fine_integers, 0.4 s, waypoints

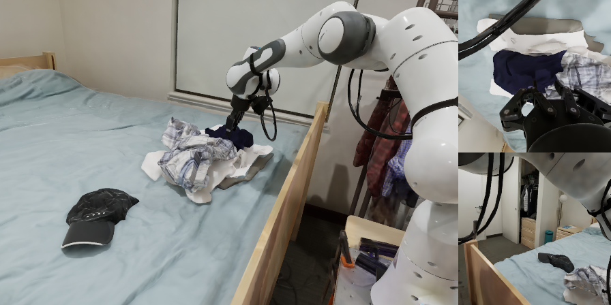R 631 -499 154, 26 -9 -96, -2 99 -10, 51. Camera 198 550 581, 35 -84 -42, -91 -42 9
63147,-49893,15356,-550,28763,-1463,5126

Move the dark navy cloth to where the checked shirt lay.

63984,-49980,12039,-651,28842,-1340,5148
